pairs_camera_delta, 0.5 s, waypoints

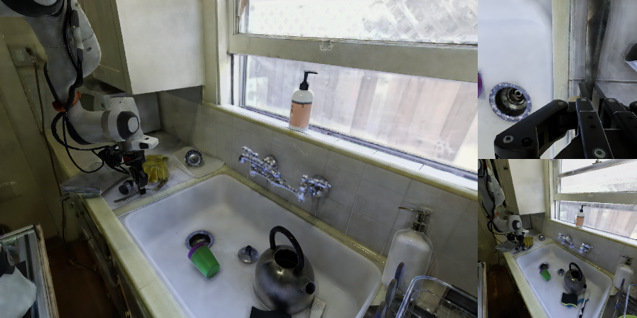R -366 120 920, 6 93 36, -66 -24 72, 9. Camera 559, 2 -89 -46

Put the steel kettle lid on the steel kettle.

position x=+5 y=-3 z=+12 rotation rx=+0.3 ry=-1.1 rz=-1.1 grip=+17
